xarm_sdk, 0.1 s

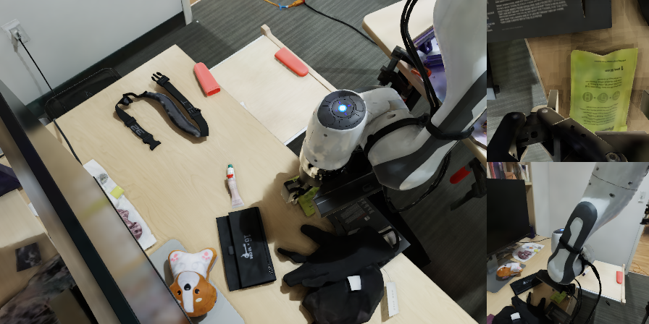R 524 30 12, 0 0 -100, 100 -2 0, 81. Camera 808 257 832, -20 -40 -89, -89 46 0
arm.set_servo_cartesian([523.7, 30.4, 12.5, -179.8, 0.1, 89.0])
arm.set_gripper_position(790)

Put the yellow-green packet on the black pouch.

arm.set_servo_cartesian([523.6, 30.6, 13.0, -179.7, 0.0, 89.5])
arm.set_gripper_position(792)
